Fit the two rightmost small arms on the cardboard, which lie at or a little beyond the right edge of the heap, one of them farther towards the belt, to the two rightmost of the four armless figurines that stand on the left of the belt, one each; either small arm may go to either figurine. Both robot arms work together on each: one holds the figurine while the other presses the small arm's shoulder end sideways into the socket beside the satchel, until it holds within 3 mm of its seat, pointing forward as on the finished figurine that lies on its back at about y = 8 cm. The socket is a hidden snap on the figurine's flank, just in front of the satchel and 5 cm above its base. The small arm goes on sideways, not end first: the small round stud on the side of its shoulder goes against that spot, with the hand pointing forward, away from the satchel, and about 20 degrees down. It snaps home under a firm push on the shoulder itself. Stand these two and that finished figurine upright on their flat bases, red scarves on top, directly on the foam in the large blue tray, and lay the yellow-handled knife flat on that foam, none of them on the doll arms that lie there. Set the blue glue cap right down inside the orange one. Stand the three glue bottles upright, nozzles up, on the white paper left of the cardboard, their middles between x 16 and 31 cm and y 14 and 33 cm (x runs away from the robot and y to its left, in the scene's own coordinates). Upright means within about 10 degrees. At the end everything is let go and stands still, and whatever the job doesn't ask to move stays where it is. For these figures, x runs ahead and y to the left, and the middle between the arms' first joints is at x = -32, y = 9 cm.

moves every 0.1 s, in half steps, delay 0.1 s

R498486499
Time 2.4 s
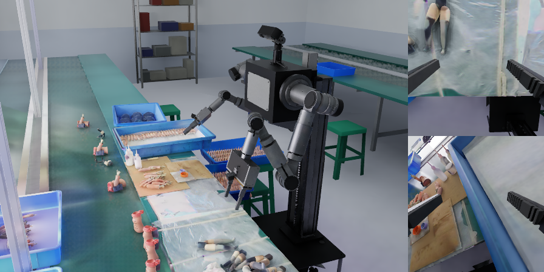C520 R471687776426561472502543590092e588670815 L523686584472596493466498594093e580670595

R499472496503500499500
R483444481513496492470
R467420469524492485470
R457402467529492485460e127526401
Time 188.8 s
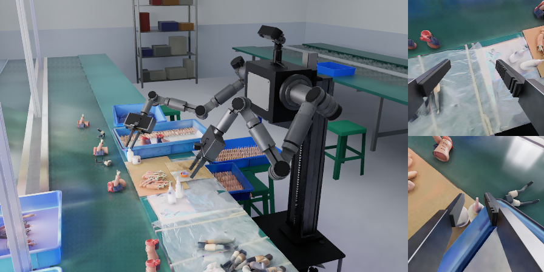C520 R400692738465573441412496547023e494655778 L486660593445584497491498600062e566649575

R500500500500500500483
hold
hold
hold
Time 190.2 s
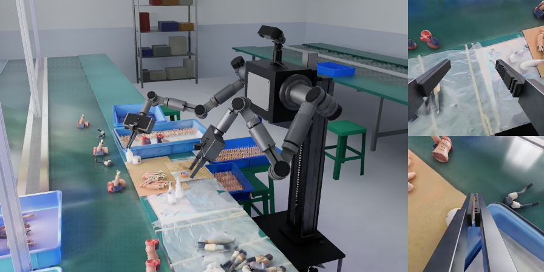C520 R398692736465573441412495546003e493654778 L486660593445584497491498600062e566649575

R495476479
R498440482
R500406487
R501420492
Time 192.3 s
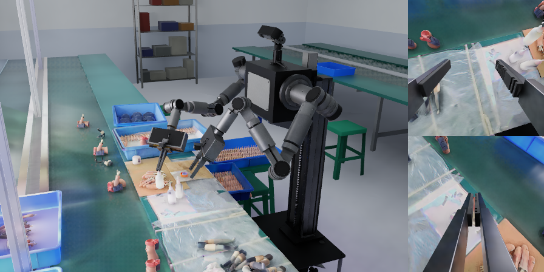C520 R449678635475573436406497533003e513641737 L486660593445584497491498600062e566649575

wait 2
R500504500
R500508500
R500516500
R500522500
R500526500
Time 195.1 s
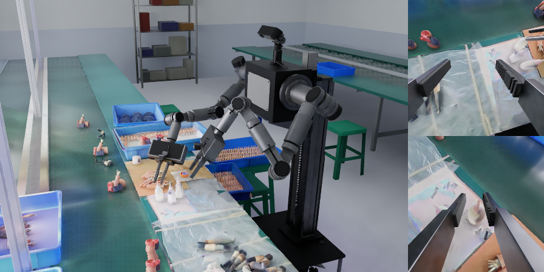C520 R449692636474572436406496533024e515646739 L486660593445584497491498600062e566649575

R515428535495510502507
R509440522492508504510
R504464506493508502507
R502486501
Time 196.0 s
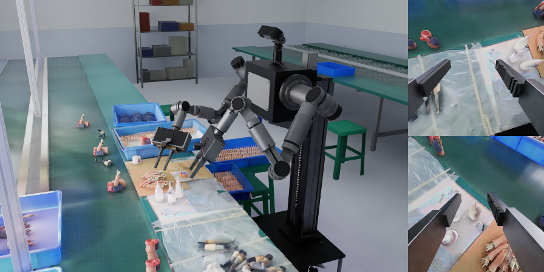C520 R451679642468569435409496540037e521651740 L486660593445584497491498600062e566649575

R430506522492514510500e465522538
R406514536487520512500e452528557
R392524550484524514500e445534576
R389534566485524512500e441532587
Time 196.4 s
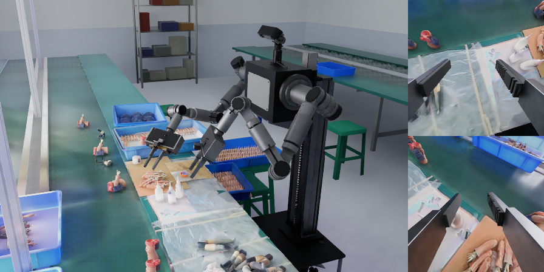C520 R435680647456561434414493551037e514655749 L486660593445584497491498600062e566649575

R392546580484522509500e442528596
R400556594485522505500e449524601
R413560600487520502500e458518598
R429554596487518500500e469512587
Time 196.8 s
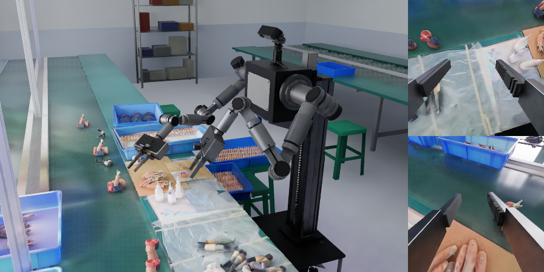C520 R414690664442550436424496565037e503661768 L486660593445584497491498600062e566649575

R447544581492514499500e477506568
R469528550496508501500e487502542
R486510522e496500518
R499500504
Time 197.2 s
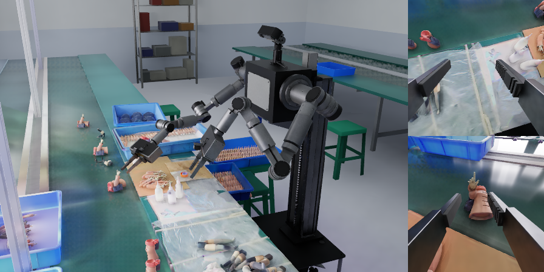C520 R404699679436548439431500572037e499663781 L486660593445584497491498600062e566649575

hold
hold
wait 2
R497502497
R493504495500498500500
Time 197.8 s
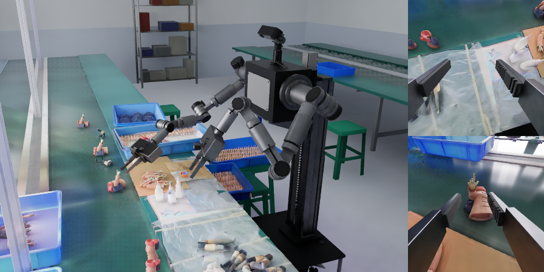C520 R404699678436547439431500572037e498662781 L486660593445584497491498600062e566649575

R491508490499494497500
R488508485499492497500
R485508482498492499500
R485510482498492499500
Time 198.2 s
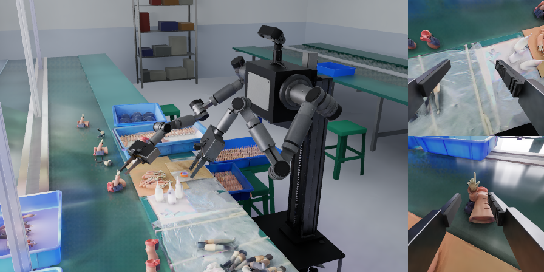C520 R402701676440547436427501569037e495659779 L486660593445584497491498600062e566649575

R485508482499494497500
R485508482499494497500
R487508483
R487510483
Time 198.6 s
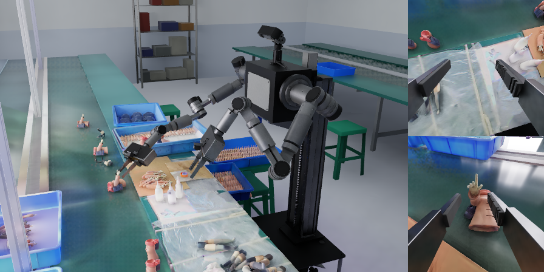C520 R399703673443548433424502566037e493655774 L486660593445584497491498600062e566649575

R488510481e511486453
R489508483
R496504488
R496502492
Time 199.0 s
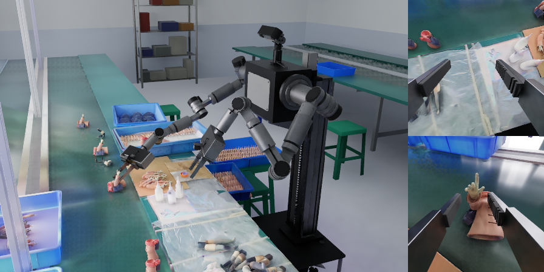C520 R397705669444548433424502565037e494652766 L486660593445584497491498600062e566649575

R499502496498498499463
R501498498498498499463
R500498500500500500473
R500500500500500500485
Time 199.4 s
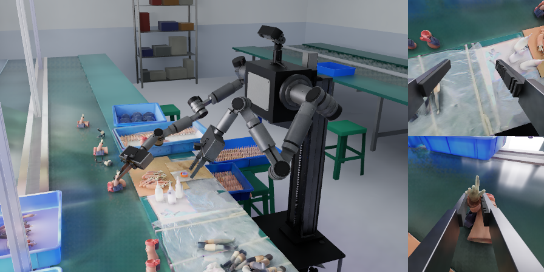C520 R396705669444547432424502565016e494651764 L486660593445584497491498600062e566649575

R500500500500500500485
R500500500500500500485
R500482500
R500466500
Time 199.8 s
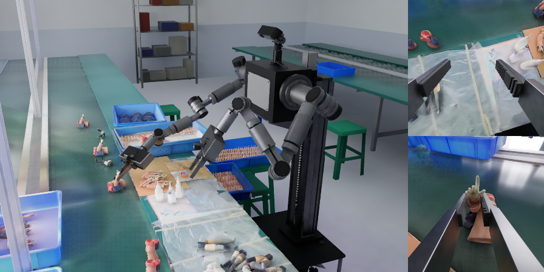C520 R397704668444547432424503565016e494652765 L486660593445584497491498600062e566649575

R510438514501508503490
R522416527502516501490
R540404548505528504490e527550554
R547402570504540506490e551560529
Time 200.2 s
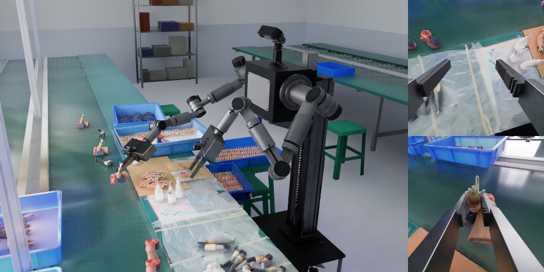C520 R401692669442548434427505568016e493655773 L486660593445584497491498600062e566649575

R550400584502550505490e561558507
R551400582501550504490e554540486
R556416563501540503490
R559426553502536501490
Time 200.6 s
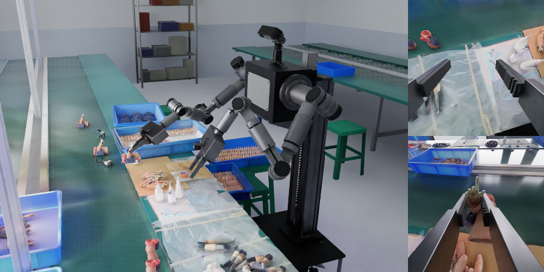C520 R413674683424548456451502587016e503663774 L486660593445584497491498600062e566649575

R560422551500536500490
R558422551500534500490
R544442537500526500490
R530462524500518500490
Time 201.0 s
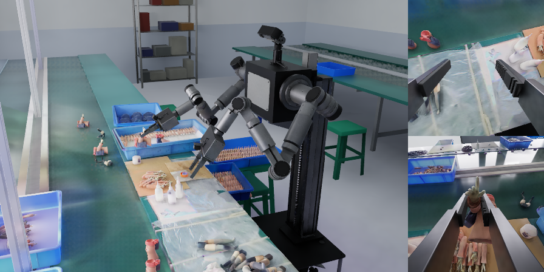C520 R425658694416548477474501597016e508663765 L486660593445584497491498600062e566649575

R514482509500508500490
R504494501
hold
hold
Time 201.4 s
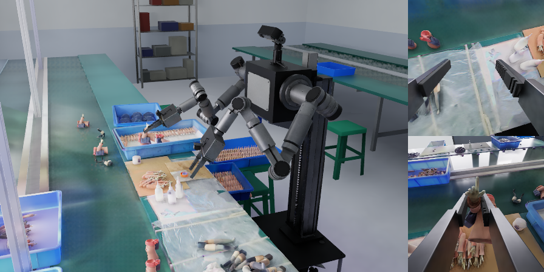C520 R428656696415549482480501598016e509662762 L486660593445584497491498600062e566649575

R505510504500502500490e504504501
R517538517501510496490e514512503
R536574536505522491490e526520505
R555598554506530489490e536526507
R569606568505536491490e547532511
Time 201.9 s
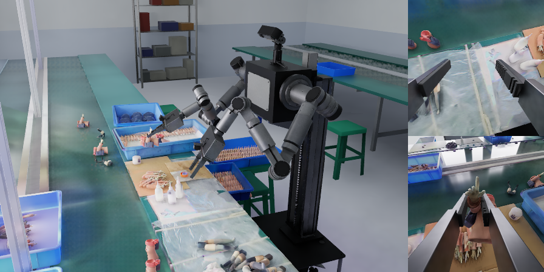C520 R433665701415552492491500600016e512665763 L486660593445584497491498600062e566649575

R583604577506540494490e554534511
R592592582504542499490e557532512
R594574581502540505490e557530514
R591556573503536510490e553526513
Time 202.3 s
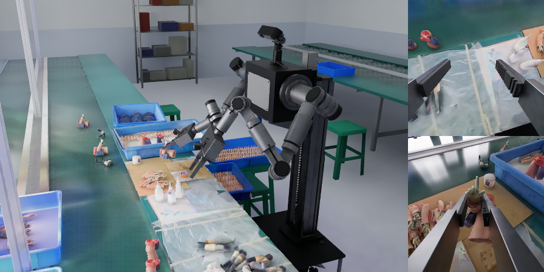C520 R451686718418554519521498598016e523672765 L486660593445584497491498600062e566649575

R580538561500530511490e545520510
R562524546498522510490e535514508
R537512526500512506490e521508506
R514504509e508502501
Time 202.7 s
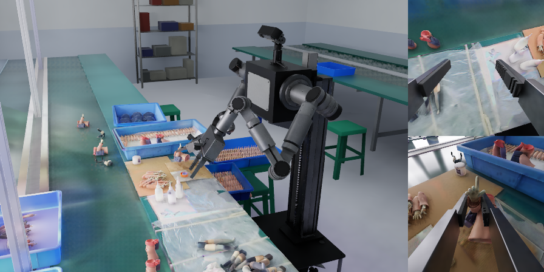C520 R466694729420548535540500592016e531676767 L486660593445584497491498600062e566649575

hold
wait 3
R500502500
R500506500
R501512498
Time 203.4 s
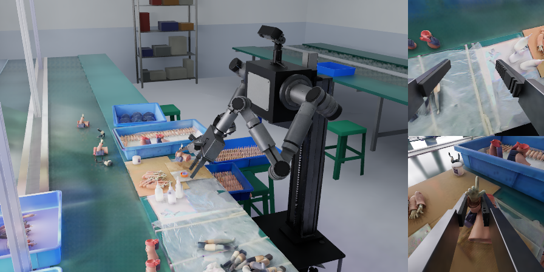C520 R467694730420548536541500591016e532676767 L486660593445584497491498600062e566649575

R499518497
R499522496
R499522496
R499518497498500499490
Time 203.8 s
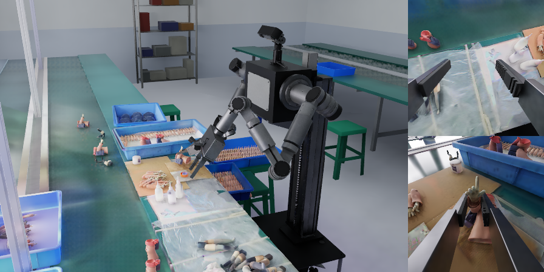C520 R466698730420547537542500591016e533676768 L486660593445584497491498600062e566649575

R499516497
R500510500
R502506501
R503506499499500497522e512502496
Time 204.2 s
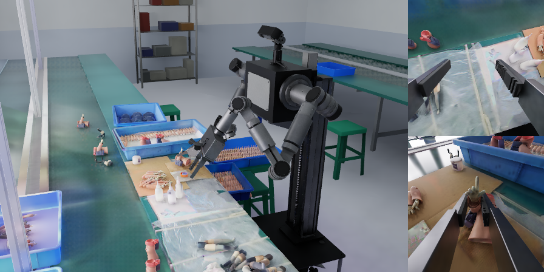C520 R466699729420547536541501591016e534676768 L486660593445584497491498600062e566649575

R501504498499500497522e512500496
R500504500500500500516
R500502500
hold
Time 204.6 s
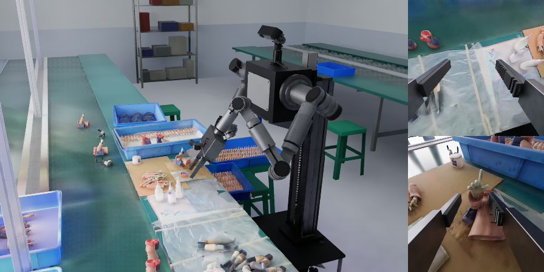C520 R467701729420549536541501591037e535677768 L486660593445584497491498600062e566649575

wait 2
R503498497
R506496496
R512492496
R517490493
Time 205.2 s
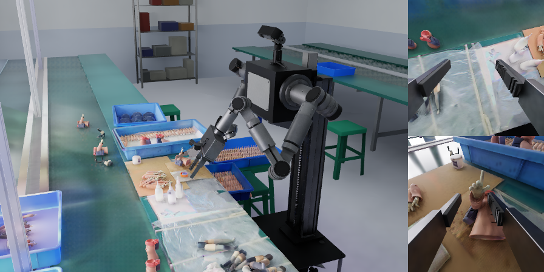C520 R467700728420548536541501591037e536676767 L486660593445584497491498600062e566649575

R520488492
R520488490
R519488490
R518488492
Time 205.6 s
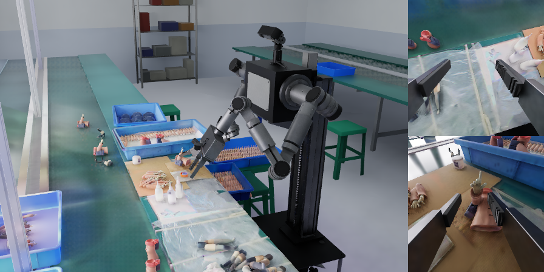C520 R471698727420548536541501591037e537676765 L486660593445584497491498600062e566649575

R510472497496500492500
R501454503494500487500
R488428510488502481513
R479410518484502473512
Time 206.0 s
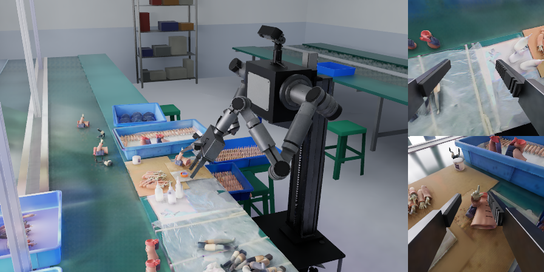C520 R472690727424555534541501591040e535674762 L486660593445584497491498600062e566649575

R474404520480502472514
R474404520480500472509e442448447
R480426514487500478507
R488452509490502486500
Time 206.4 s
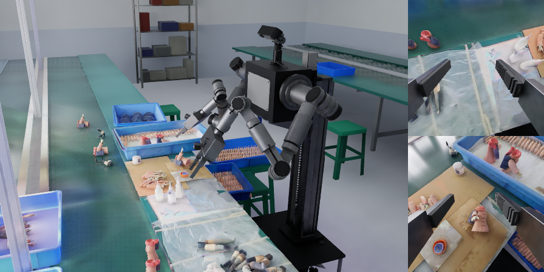C520 R467670731437573527542503591058e525666754 L486660593445584497491498600062e566649575

R494478504494502494500
R497494501
hold
hold
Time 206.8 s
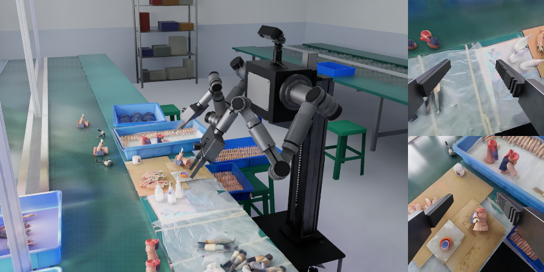C520 R466666732440576525543504590060e520662751 L486660593445584497491498600062e566649575

R497506501501500496500e497500501
R487524508504500489500e487498508
R472548518508500477500e475498516
R462568529508502467500e464496523
R462584535505504457500e455494530
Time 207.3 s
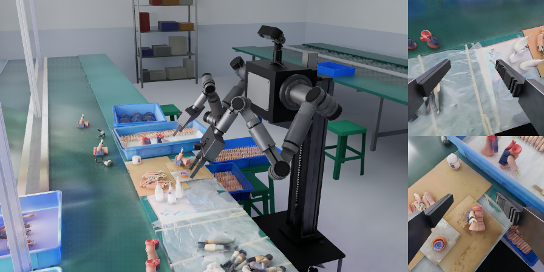C520 R463673734451583528543495590060e517661753 L486660593445584497491498600062e566649575

R466596541497506450500e448490539
R474596542489506443500e444488544
R487590536479508439500e441482547
R499576525471510440500e442480549
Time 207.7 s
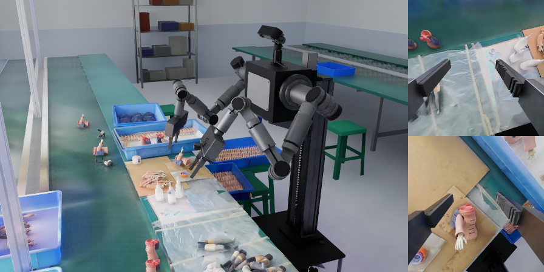C520 R458693742488596524542483589060e506659761 L486660593445584497491498600062e566649575

R507554511461512443500e445478552
R510530497455514448500e449476552
R507508486452516455500e454476549
R506490479454514462500e463478544
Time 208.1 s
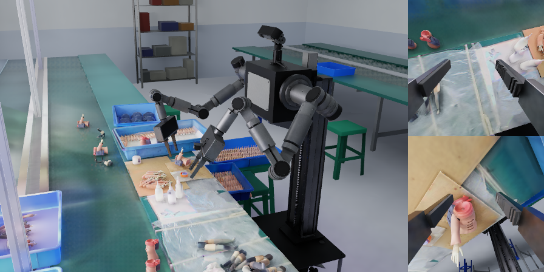C520 R459703743529596495544492590060e495655771 L486660593445584497491498600062e566649575

R501478479460512471500e471480538
R498474482469512480500e479486529
R498482489481508489500e489492517
R498494495492502497500e495498507
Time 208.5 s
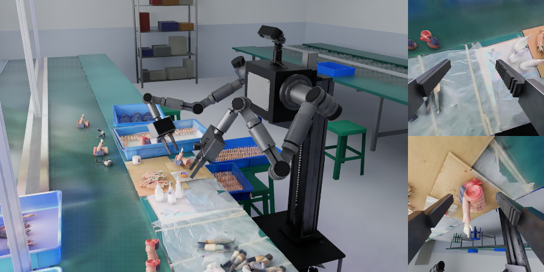C520 R459699739545583468551506586060e490651778 L486660593445584497491498600062e566649575

hold
hold
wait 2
R503502499
R503506497
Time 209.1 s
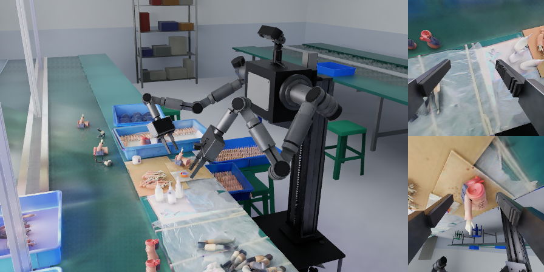C520 R459698738545583466551508585060e489651779 L486660593445584497491498600062e566649575

R506512496499500502500
R511516493
R513518492499498504500
R512520491
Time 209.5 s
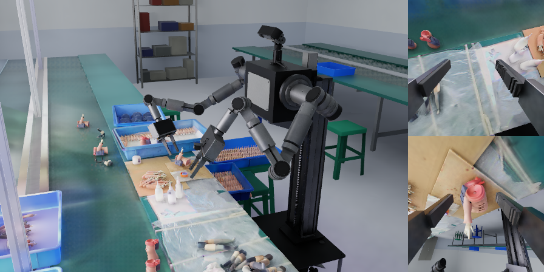C520 R460701738544583465551509585060e491653779 L486660593445584497491498600062e566649575

R512520491499498502500
R512520491
R512520491
R512520491499500502500
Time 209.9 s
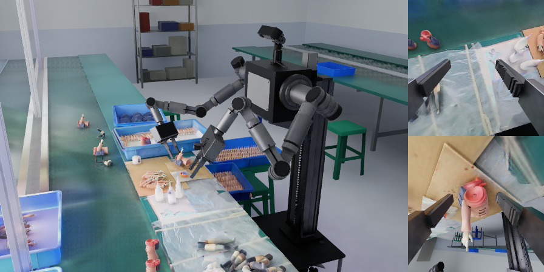C520 R463705736543584465551509586060e495656778 L486660593445584497491498600062e566649575

R510518491
R509516493
R506510496
R503506497
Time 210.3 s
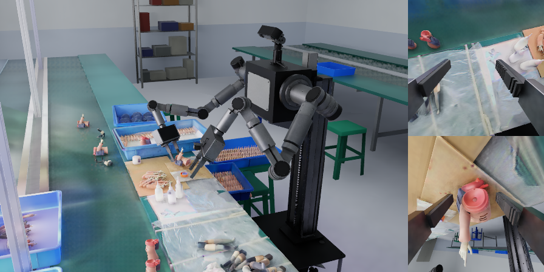C520 R465708734542584465551510586060e497658778 L486660593445584497491498600062e566649575

R501504498500500500460
R500502500500500500460
R500500500500500500460
R500500500500500500461
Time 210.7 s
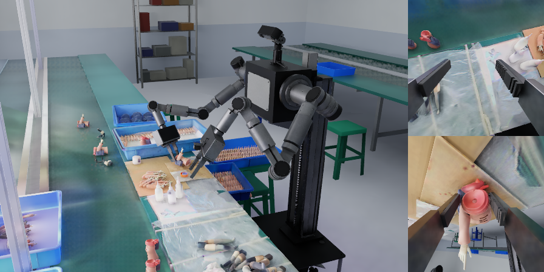C520 R465709734542584465551510586040e497658778 L486660593445584497491498600062e566649575

R500500500500500500461
R500500500500500500465
R502500501500500500465
R502500501500500500465
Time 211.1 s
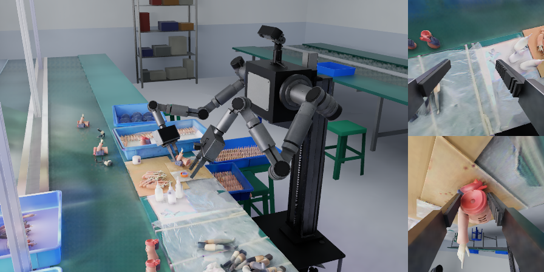C520 R465709734542584465551511586036e497658777 L486660593445584497491498600062e566649575

R500488500
R500474500
R500440500
R500410500
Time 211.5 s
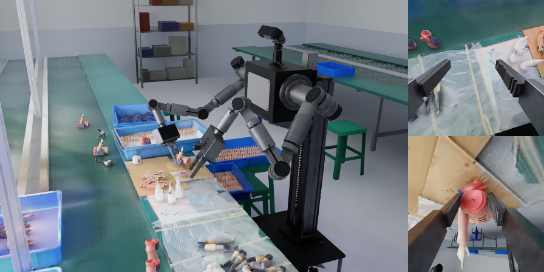C520 R465705734542584465550511586036e496657777 L486660593445584497491498600062e566649575

R499400497
R499404497
R500430500
R500456500
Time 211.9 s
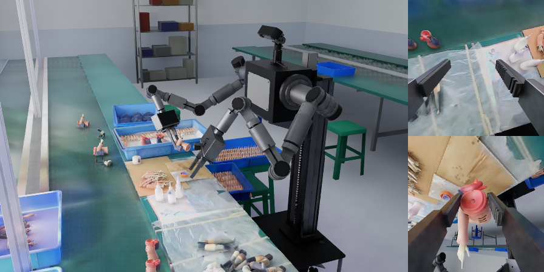C520 R464686734541584465550511586036e492652774 L486660593445584497491498600062e566649575

R500480500
R500494500
hold
hold
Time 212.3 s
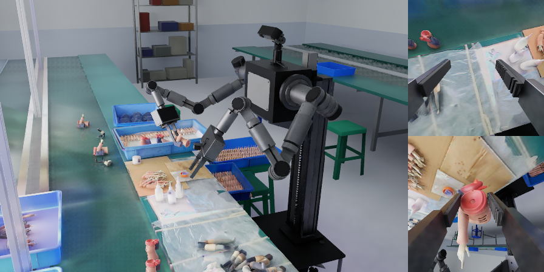C520 R464682734541584465550511586036e490650774 L486660593445584497491498600062e566649575

R500496500
R500492500
R500494500
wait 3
R497500501497498501490e501502503
R494500504490496505490e503508510
R488500509481494510490e507516517
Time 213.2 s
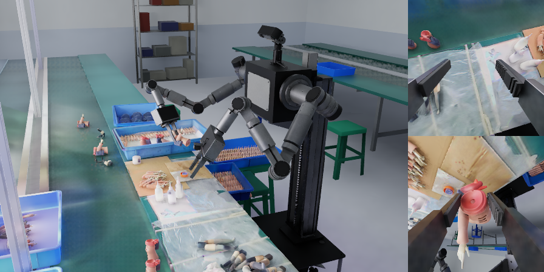C520 R464681734541584464549513586036e490650774 L486660593445584497491498600062e566649575

R482500515475494516490e509522527
R475498523468492523490e515528535
R468496535463490531490e519532543
R463494548463490538490e522536551
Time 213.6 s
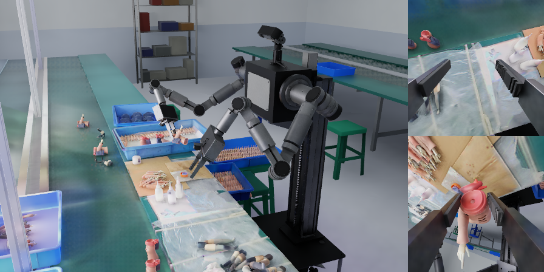C520 R460680738530579447538541583036e494656781 L486660593445584497491498600062e566649575

R461490560467492545490e526538556
R460484575470492555490e531538560
R464478589476492561490e536536564
R468474599483492566490e539532567
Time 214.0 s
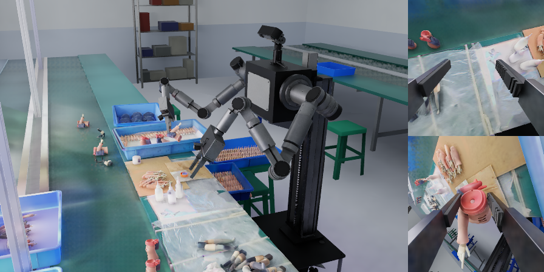C520 R452677751508573432514567573036e499662791 L486660593445584497491498600062e566649575

R475468606492492569490e541530570
R481462610502492571490e543524571
R490458609510492572490e543520569
R501454604516490567490e543514564
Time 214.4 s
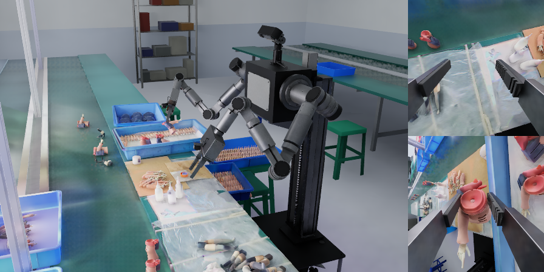C520 R447670773477566428473566570036e507668806 L486660593445584497491498600062e566649575

R508452596524490564490e539508563
R512452585528490559490e538506559
R515454571528490551490e535502551
R516458557527490544490e529500542
